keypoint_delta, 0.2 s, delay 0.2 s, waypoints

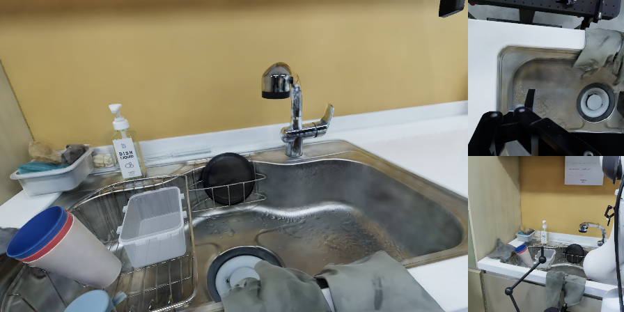R 300 -28 315, -8 96 -26, -97 -14 -21, 87. Camera 263, -3 37 93, 100 8 0

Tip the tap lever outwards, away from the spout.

R506517558499504540499510537
